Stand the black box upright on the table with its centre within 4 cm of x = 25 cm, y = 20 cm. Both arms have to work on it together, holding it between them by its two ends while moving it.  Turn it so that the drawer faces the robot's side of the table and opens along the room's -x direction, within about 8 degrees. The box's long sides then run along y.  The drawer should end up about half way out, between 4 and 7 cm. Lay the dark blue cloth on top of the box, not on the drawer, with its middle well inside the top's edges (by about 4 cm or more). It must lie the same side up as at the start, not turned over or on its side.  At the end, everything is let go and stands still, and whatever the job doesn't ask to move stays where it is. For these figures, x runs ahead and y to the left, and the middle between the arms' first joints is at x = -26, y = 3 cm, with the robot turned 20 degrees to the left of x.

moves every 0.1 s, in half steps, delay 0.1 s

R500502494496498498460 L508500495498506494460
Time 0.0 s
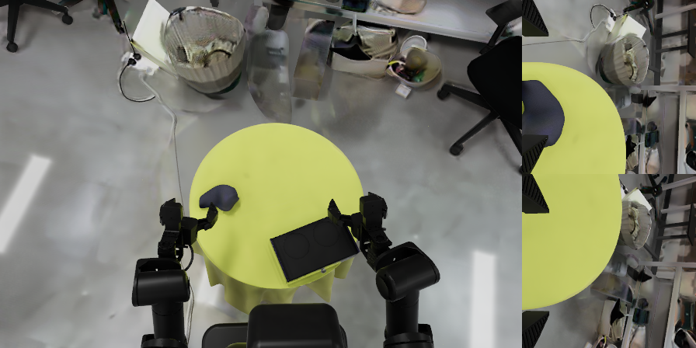C566 R565777355486559579598499518108e587769236 L446780353507560580599502489108e440775231

R499504488490498497460 L515500491495512488460
R501502484486496497460 L525498480489514483460
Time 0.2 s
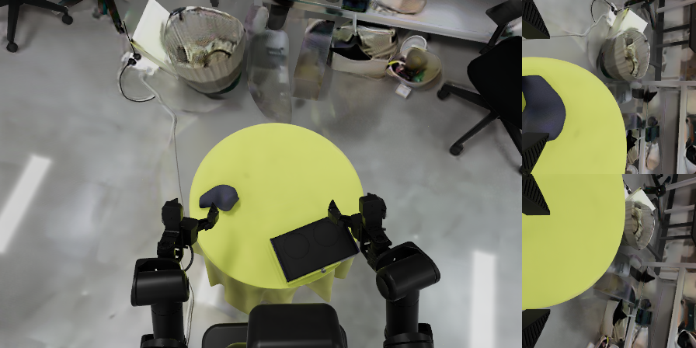C566 R565778354486562577598498519099e587769237 L448781352512560579599499485097e439774232

R501502482484494497460e573472547 L536498473484516477460
R517508479481496493460e595460545 L548496471490512479460
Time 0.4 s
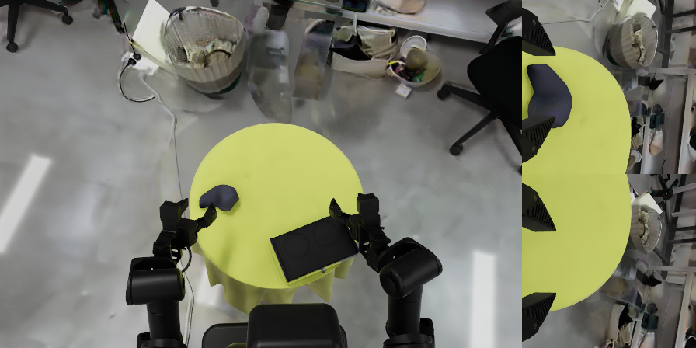C566 R563778352485565574598499521070e589768241 L452781350522563575597491480068e438774233

R517504487486498495468e576464531 L523498480487502491470
R513504487486498495479e550472533 L534502472479500491482e403472525
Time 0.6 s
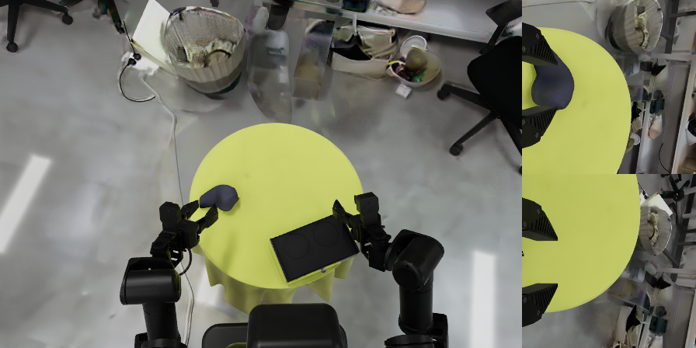C566 R564779350485570570597499523041e598765245 L459781347530562572595483475039e435774233

R509506487488498495491 L522500472477496494493e400470533
R501508488488496497500 L545494457471490490500e435478539
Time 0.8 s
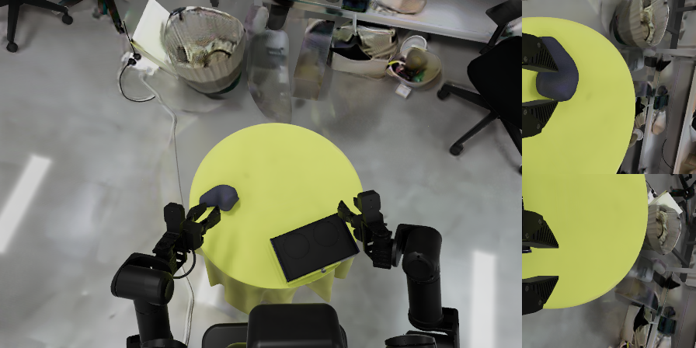C566 R565780348486573567597498523034e601763247 L460782346530564570595482475034e432773233

R501508486486494497500e548468523 L556490444467484488500e454484533
R501508486486496497500e565456517 L560488438465482488500e453482521
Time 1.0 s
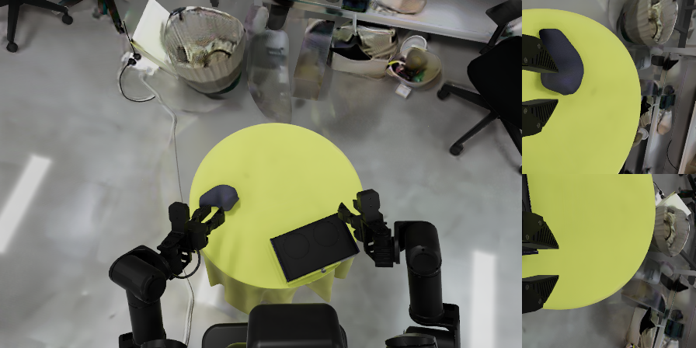C566 R564780346484577562597499525033e605760250 L464782344530567568595479479033e428772235

R507510483485496493500 L569496429461476493500e455482515
R503514480483494493500 L573508421458472497500e467486512
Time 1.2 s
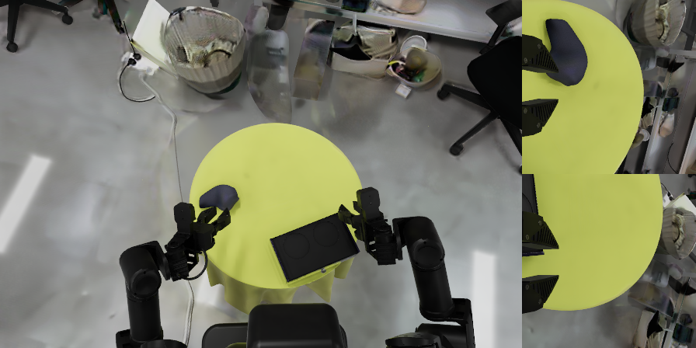C566 R565781345485580558596498527033e610756252 L469780342528569566596476485033e426771237

R503510486488496495500e553452516 L569520423458476499500e475490512
R503510486488496497500e555446514 L573528425460480503500
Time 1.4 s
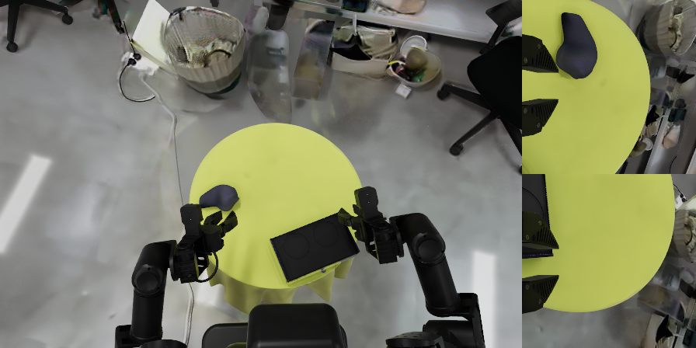C566 R565782343486582555596498528033e614753253 L473780337524575562596474494033e424770237

R505510482486494495500 L574520441472486506500
R503510484486496495500 L563508459484490505500
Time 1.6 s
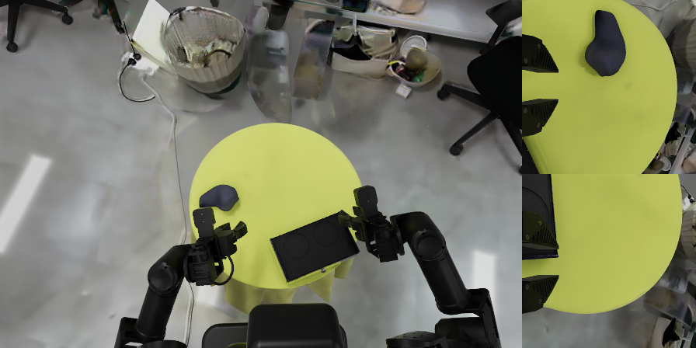C566 R565783342486585551596499529033e619748255 L480783331519583553597475506033e419767240

R503510486488496495500e534452522 L555514458485488509500e377370639
R503512484486496495500e536446522 L563518453483488511500e420326700
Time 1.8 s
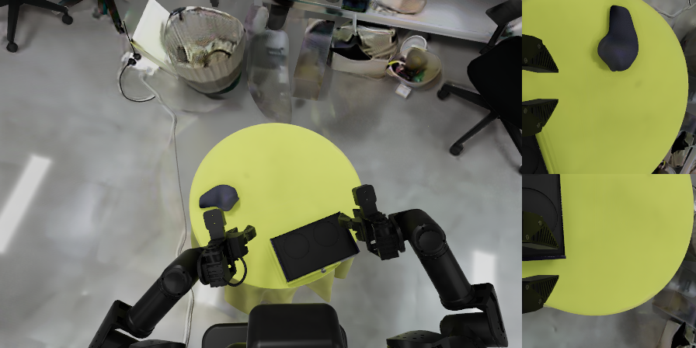C566 R565784340486587546595499531033e621744257 L485783328515586549596476512033e409759249

R507510483487496493500 L555518454483486513500e473314716
R503512484488496495500 L549528450479480517500e535288740
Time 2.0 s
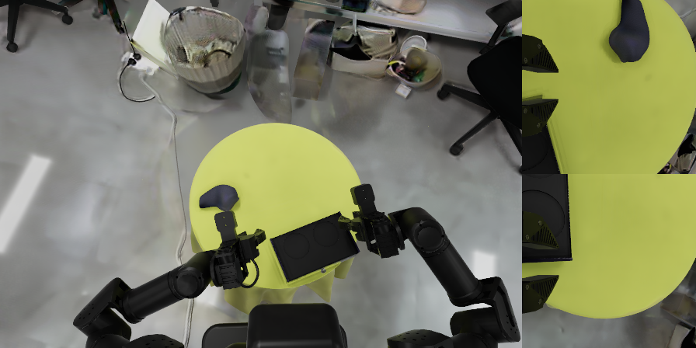C566 R565785338487590542595499532033e625740259 L493783325515588546596476514033e404750261

R501514484486496497500 L534536447476474524500e593262744
R505512486486496495500e516462521 L521542452478472530500e627282718
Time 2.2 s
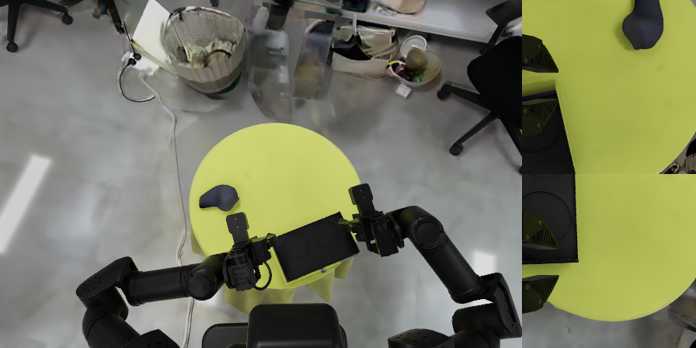C566 R565786336487592537594499534033e625738261 L501783320516590541596475516033e406741275

R504506494492498497500e519462515 L484540473486474535500e616312664
R506506496496498496500 L467536490493476537500e610352615
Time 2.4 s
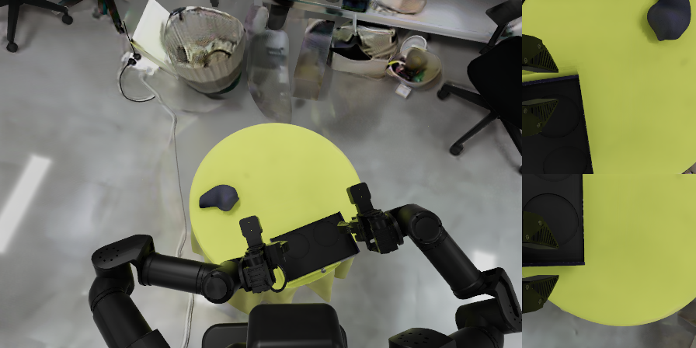C566 R565788335488594533594500535033e626735263 L507785314512593533595479523033e414729290

R501510492494498498500 L480520501498484528500e593408566
R501510492494498498500 L510508495497494512500
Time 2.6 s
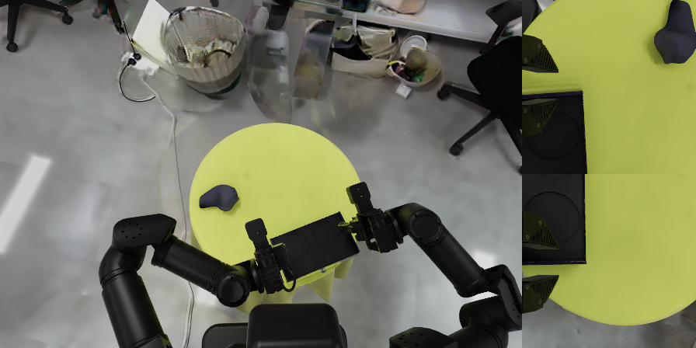C566 R566789334489594531593500536033e627733264 L504789313496595531595493532033e426715301

R502506494494500498500e507482510 L517506491496496506500
R500506494e509480509 L515504491496494504500e543480515
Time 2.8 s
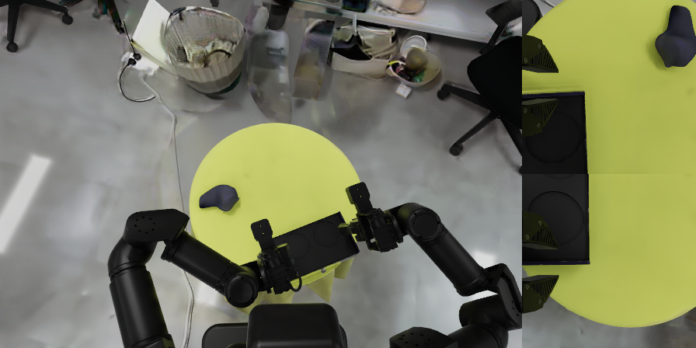C566 R565789333489595529593500536033e628732264 L506790312494595529594496534033e431713304

R504504498498498498500 L516502493e541474513
R502504496498498498500 L512502497498498502500
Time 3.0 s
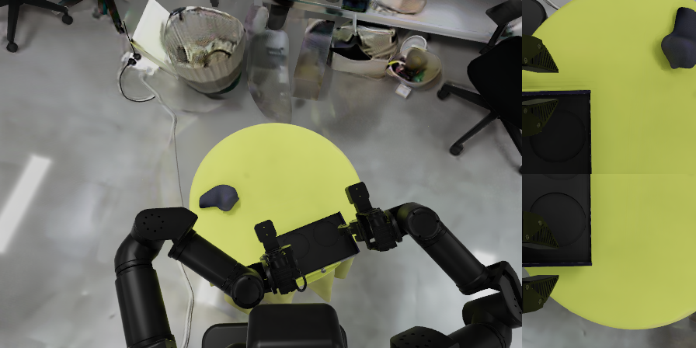C566 R566790333489595528593500536033e628731265 L508790311493596528594497535033e435711305

R502504498496500498500 L510504495496498504500
R500504496 L512502495496496504500e535480508
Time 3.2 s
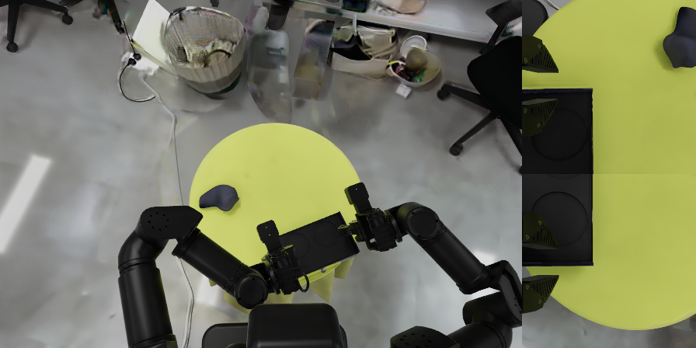C566 R566790332490596527593500537033e628730265 L508790311491596527594499535033e437710305

L514502493e535472510
Re504488506 L508496503
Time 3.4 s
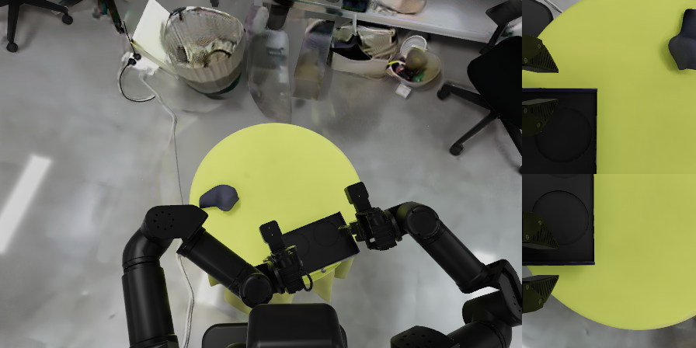C566 R566790332490596526593500536033e628730265 L510791309490596525593500537033e440709306

Re504488506
hold
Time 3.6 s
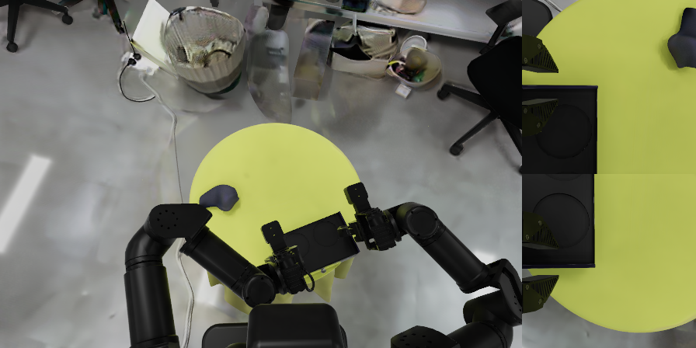C566 R566791332490596526593500536033e628729266 L510791310490596525593500537033e442707307

hold
hold
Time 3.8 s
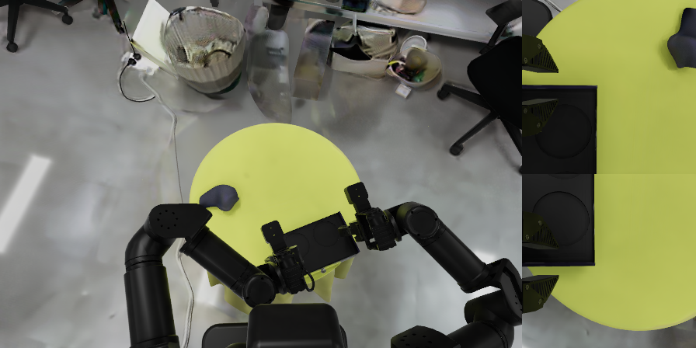C566 R566790332490596526593500536033e628729266 L510791310490596525593500537033e442707307

hold
R500508500 L500506500
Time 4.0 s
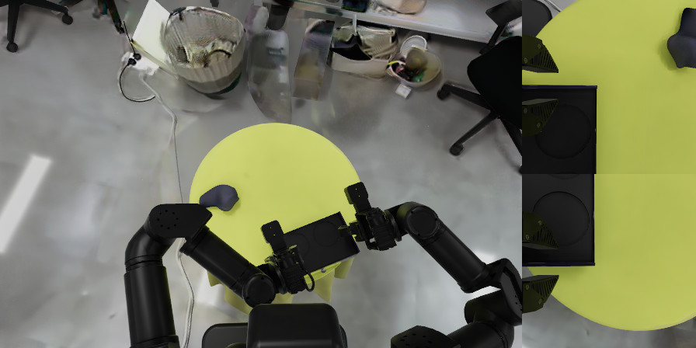C566 R566791332490596526593500536033e628729266 L510791310490596526593500537033e442707307

R502512502 L500512500
R504516500 L500516500
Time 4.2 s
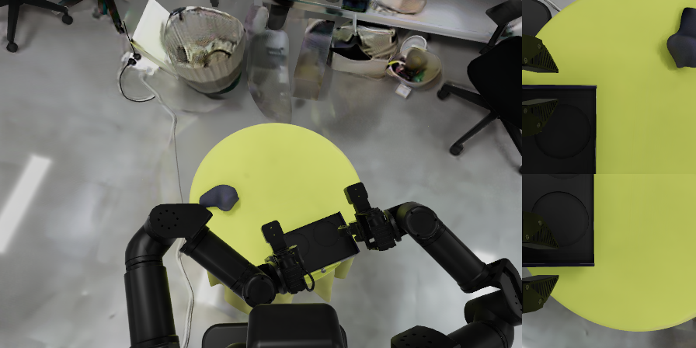C566 R566791332490596526593500537033e628729265 L510791310490596526593500537033e442707307

R502516500 L500518498e516480503
R500512500 L500514498e518474505
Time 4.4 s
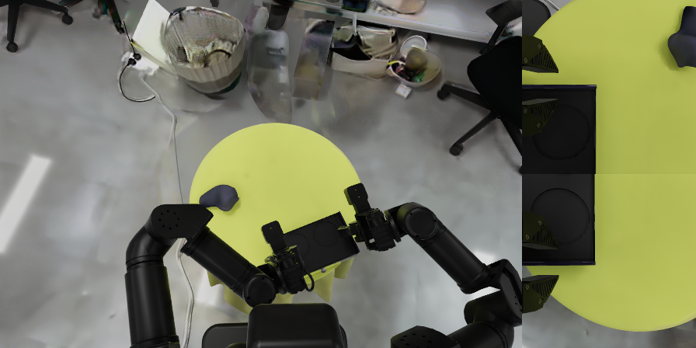C566 R566793332490596526593500536033e628730265 L510794309490596525593500537033e443706307

R500512500 L500506504
R502514502 L500512502
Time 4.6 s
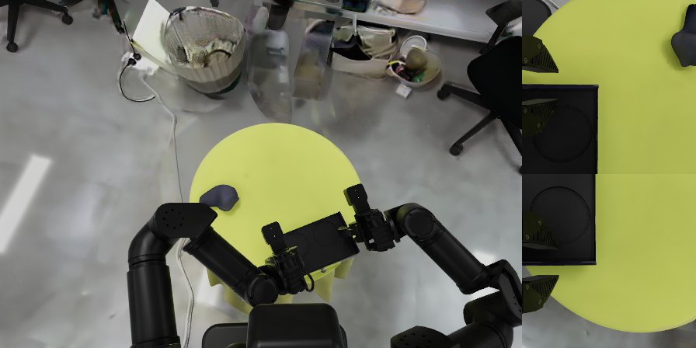C566 R566794332490596526593500536033e628730265 L510794310490596526593500537033e445705307

R502516500 L500516502
R500516500 L500516500
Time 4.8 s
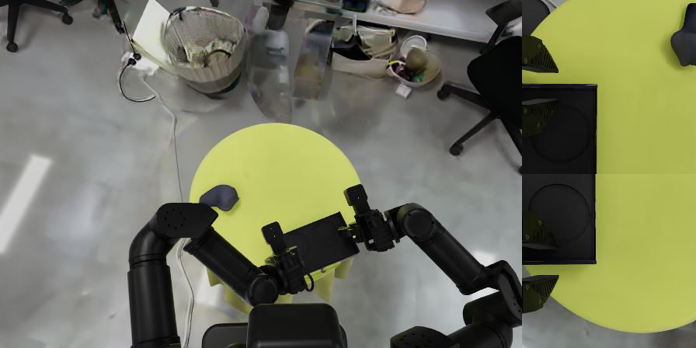C566 R567795333490596526593500536033e628731265 L510795310490596526593500537033e445705307

R500512500 L500512498
R500510500 L502510498
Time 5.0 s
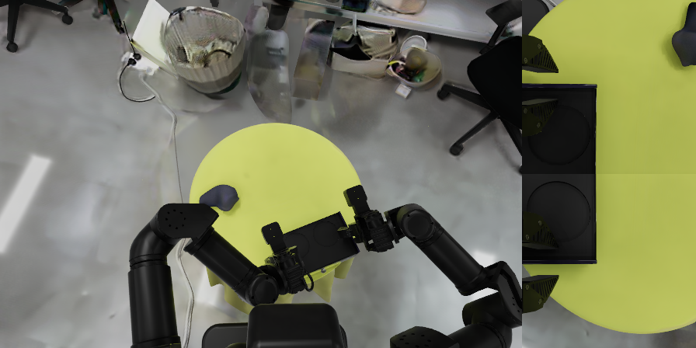C566 R567797333490596526593500536033e628731264 L510797311490596526593500537033e445706307

R500508500 L502510498
R498508500 L502510498
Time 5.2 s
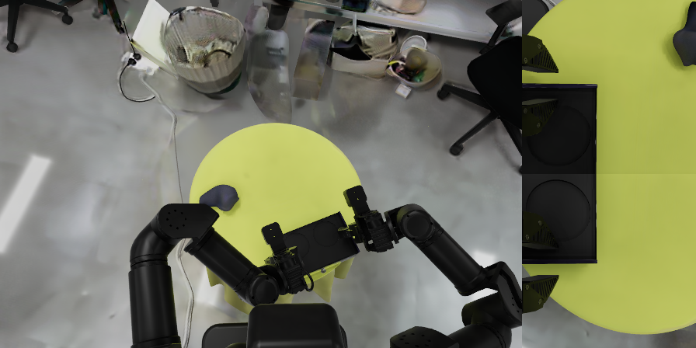C566 R567797333490596526593500536033e628732264 L510797311490596526593500537033e445706307

R498508500 L500510498
R500508500 L500508498
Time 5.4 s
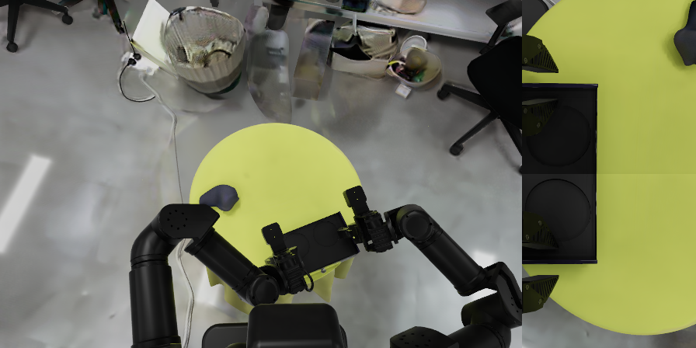C566 R567798333490596527593500536033e628732264 L510798311490596526593500537033e445707307

R500510498 L500508496e506498502
R500500500 L500500500
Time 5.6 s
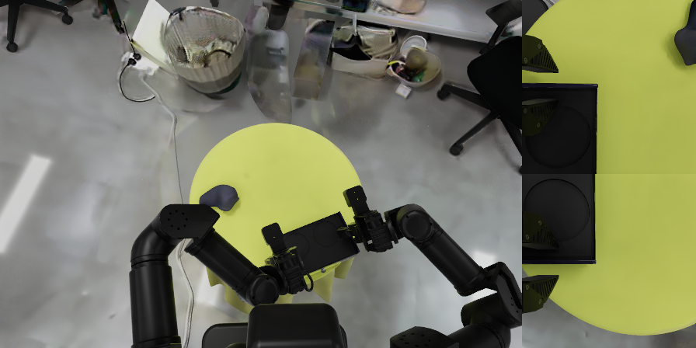C566 R567798333490596527593500536033e627732264 L510798311490596526593500537033e445707307

L500500500
hold
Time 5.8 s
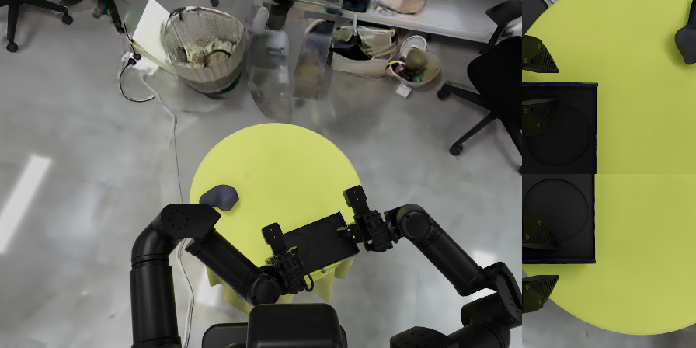C566 R567798333490596527593500536033e627732264 L510798311490596526593500537033e446706307

hold
R500502500500500500467 L500500500500498500468
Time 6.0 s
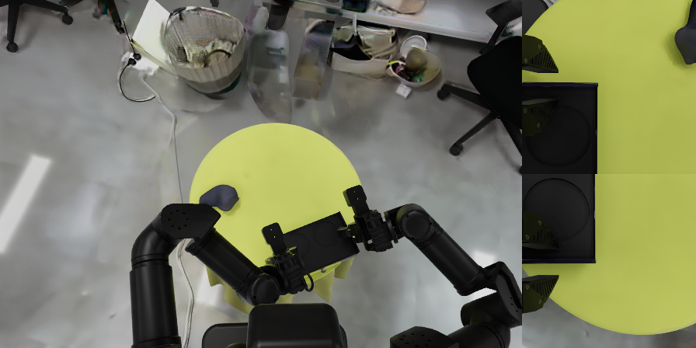C566 R567798333490596527593500536033e627732264 L510798311490596526593500537033e446706307

R500502500500500500467 L500500500500498500468
R502502500502500500475 L498502498500500500476
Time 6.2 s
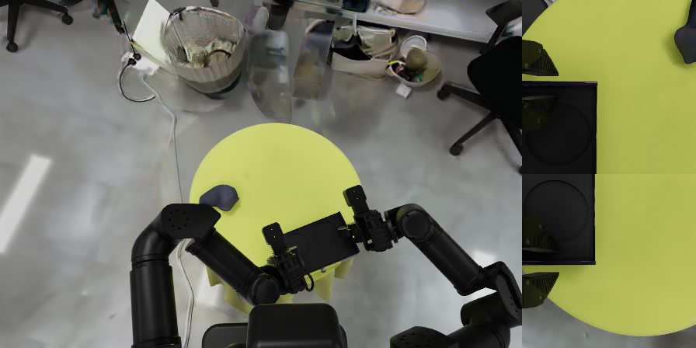C566 R566798333489596527593500536017e627732264 L511798311490596526593500537016e446706307

R500502498500500500493 L500498498500500500494
R500502498500500500495 L500498498500500500495
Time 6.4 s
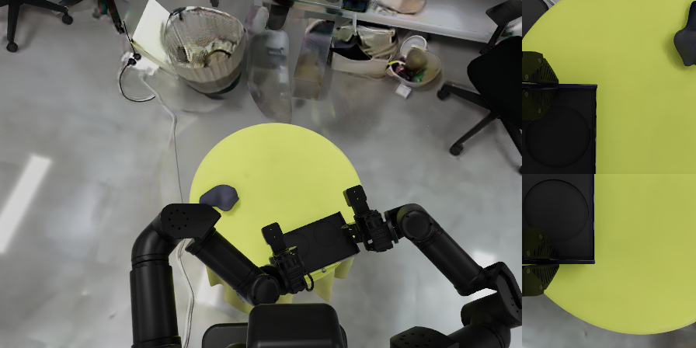C566 R567797333490596527593500537006e627732264 L510798311489596526593500537006e446706307

R500502498500500500495 L500498498500500498495
R500492498498500500495 L500488498500500498495
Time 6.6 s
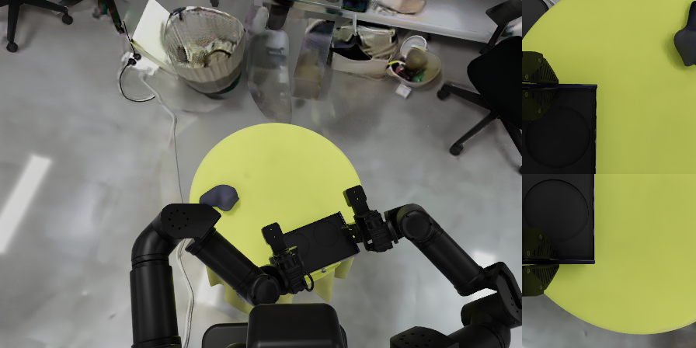C566 R567797333490596527593500537006e627732264 L510798311489596526593500537006e446706307

R500482498 L500478498
R502468502 L502464502
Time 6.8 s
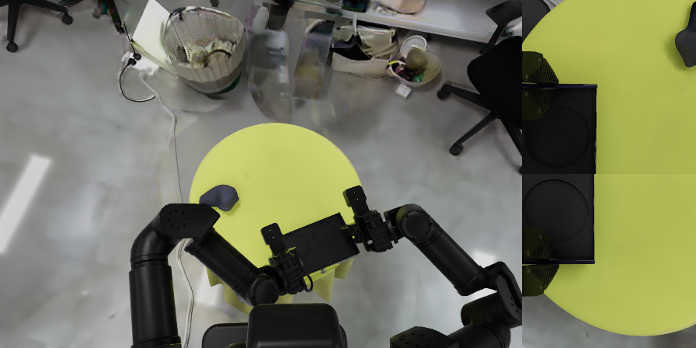C566 R566797332489596526593501537006e628731265 L510797310489596525593501537006e445705307

R504458506 L504456506
R504470506 L504470506
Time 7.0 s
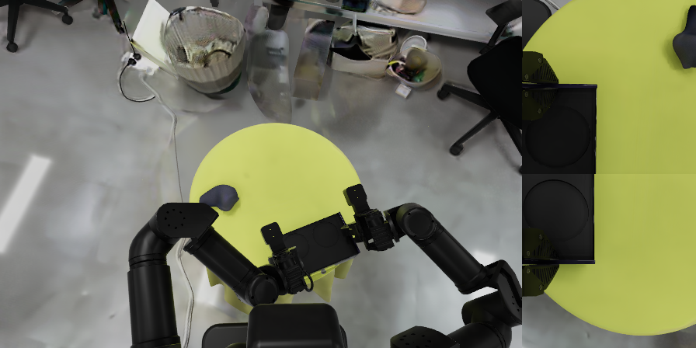C566 R566793332489596525593501537006e628730265 L510793310489596525593501537006e445703307

R504488506 L504486506
R504496504 L504494504
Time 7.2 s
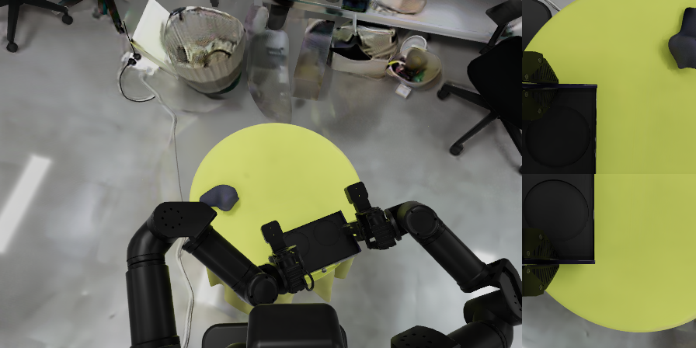C566 R566792333489596526593501537006e628729266 L510792310489596525593500537006e444702307

R502496504 L504494504
R502496504 L504494504
R502496504 L504496504
R502498502 L502496504
L502496502
L502498502
hold
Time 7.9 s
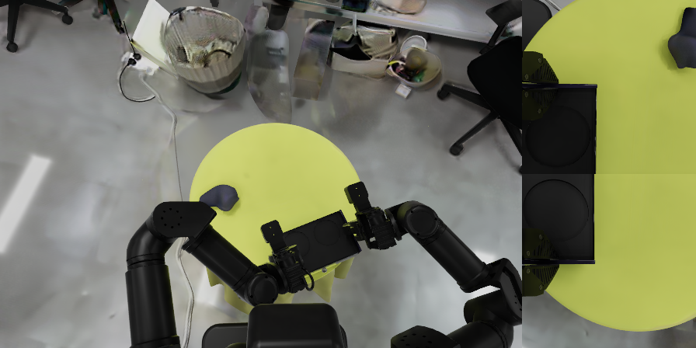C566 R566792333489596526593500537006e628729266 L510792310490596525593500537006e444702307

hold
R498500506502506500495 L493498517500506500495
R493500513502510500495 L486500533500510500495
R485500519500516500495 L476500552500514500495
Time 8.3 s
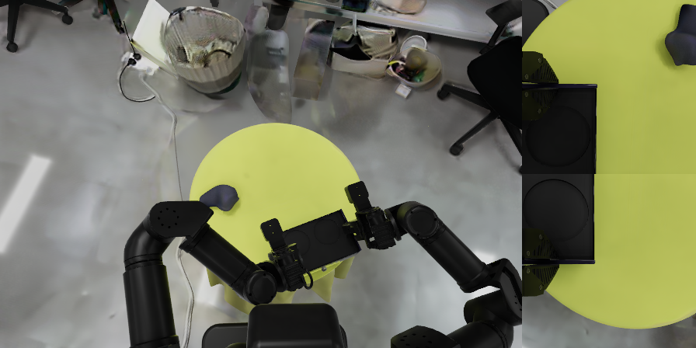C566 R566791334491596528594499533006e628730266 L509791314491596526594499534006e440701307

R480502523498518502495 L468502560500518502495
R481502519500512502495 L473500546500512502495
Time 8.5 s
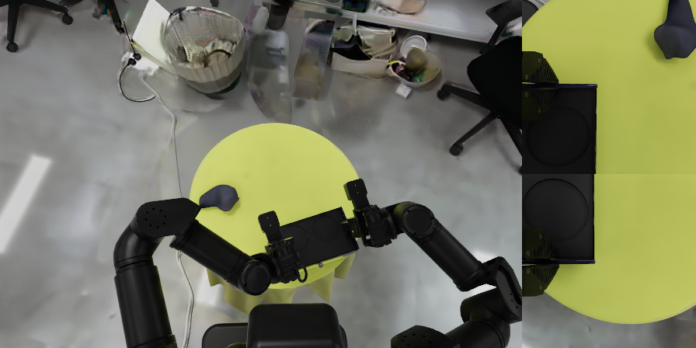C566 R565791336493596528596499528006e627731267 L507791318493596526596499529006e436699306

R481500517500514502495e491494519 L475502546500512502495
R479502519498518500495e490494523 L472504556500518500495
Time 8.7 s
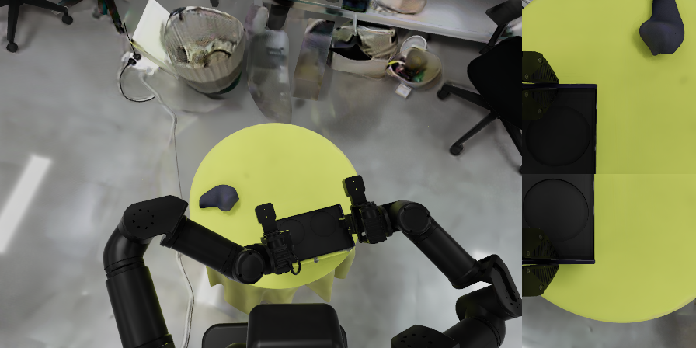C566 R564792338494596528597500524006e625732269 L505791323493596527597500525006e431697305

R478498524500516502495 L470502560500518500495
R474500524500516502495 L468502562500516502495e457498483
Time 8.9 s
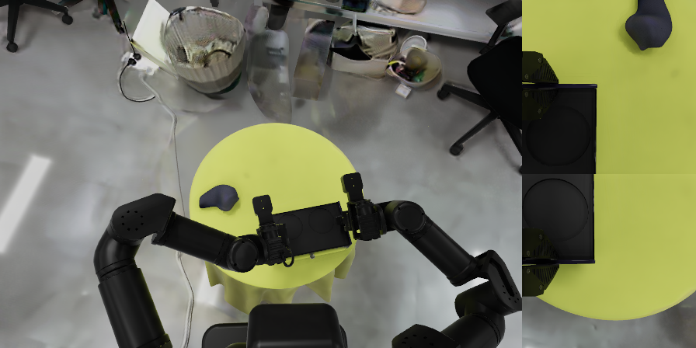C566 R562792340496596528599499517006e624731271 L503791329496596528598499518006e426695303

R474502524500518502495 L469504566500518502495e463502485
R473502520500516502495e486494525 L472506556498516500495
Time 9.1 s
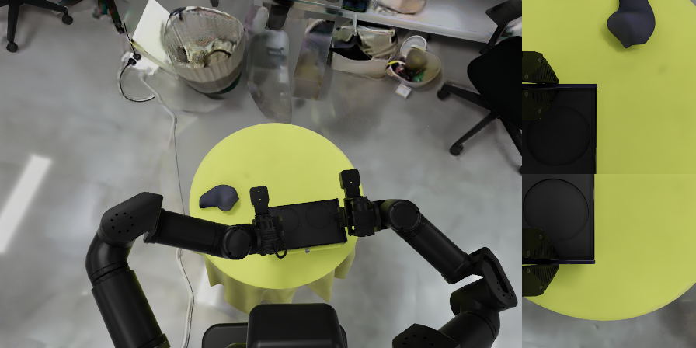C566 R560792343498596529600500509006e622732273 L499791337498596528600499509006e421694301

R473500520500516502495e486488527 L472504556498516500495
R474498524500518500495 L472504564500518500495
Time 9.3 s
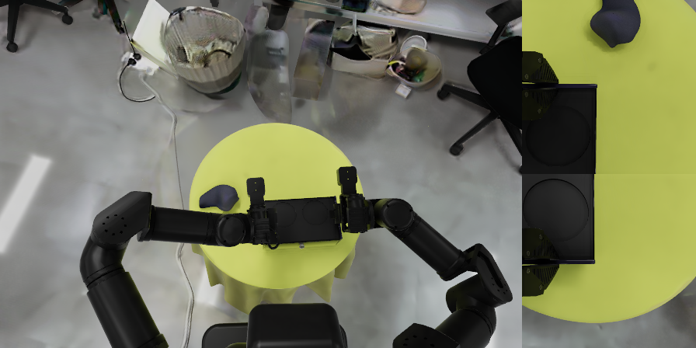C566 R558792345499596529600500503006e620732275 L497792342500596528600499503006e419693300

R470500524500518500495 L472504564500516502495
R467504522500518502495 L470506564498516502495
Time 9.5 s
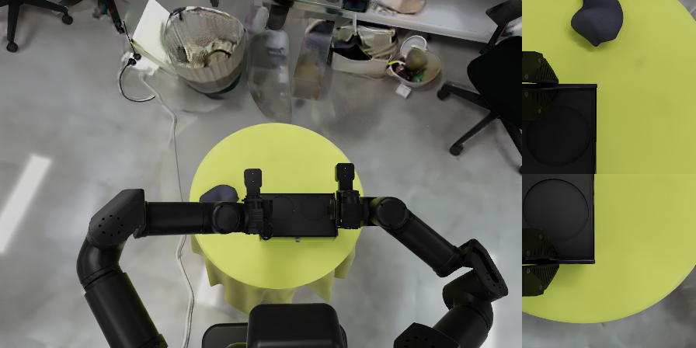C566 R556792347501596529600500498006e618733277 L495792347502596528600499498006e419692300

R468504524500520502495e476492532 L473506566498518502495e504504504
R469504522500516502495e480482533 L474506560500516502495e506508504
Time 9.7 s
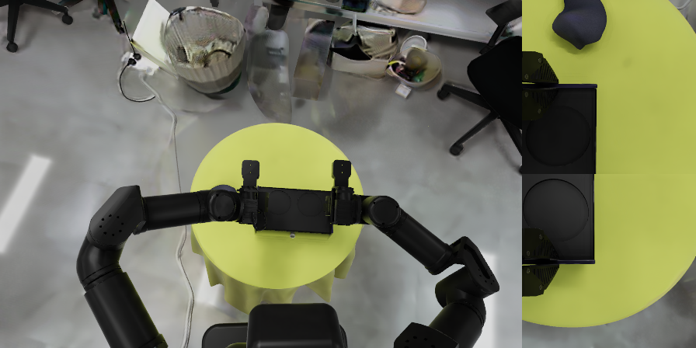C566 R554792349503596529600500490006e615734279 L493792354503596528600500491006e419692300

R472502524500516500495 L478508560500516500495
R469506522500518500495 L478510560498518500495
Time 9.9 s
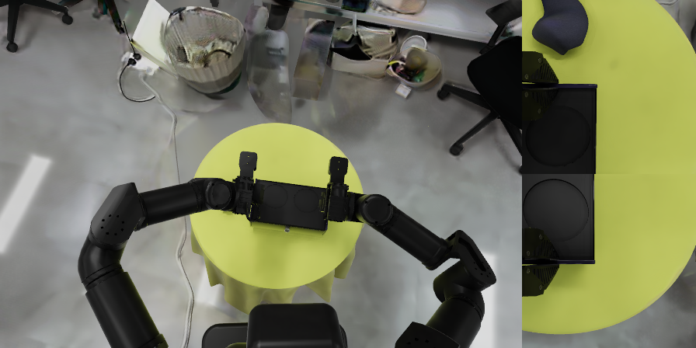C566 R551793352505596528598500482006e612733283 L491792362505596528598500483006e421692301

R467508520500516500495 L476512556498514502495
R477506512500508500495e486482523 L484508533498508502495
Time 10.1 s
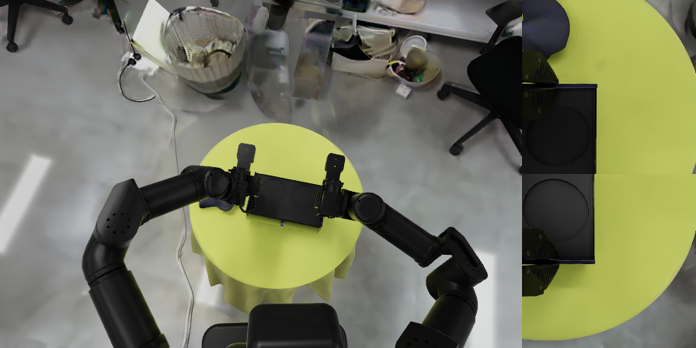C566 R549793354506596528597500477006e610733285 L489793366507596528597500478006e423692301

R481508509500506500495e494474523 L488512527498506500495
R485508509500508500495 L492514527498508498495
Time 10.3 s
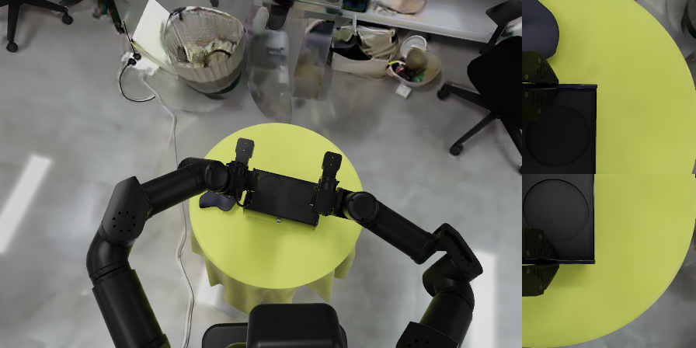C566 R547794355508596528596500473006e608732287 L488794370508596527597500474006e425692302

R483508509500508500495 L490512525498506500495
R484508507 L489512519498504502495
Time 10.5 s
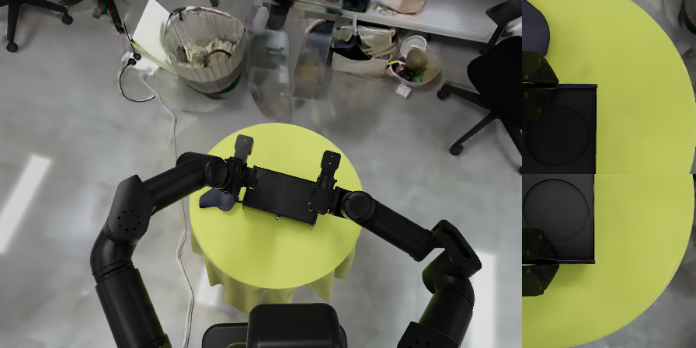C566 R546795356508596528596500471006e607731288 L487794373508596527596500471006e427693303

R486506505500504500495e493480517 L491510517500504500495
R488504503e501472516 L495508508e504512502
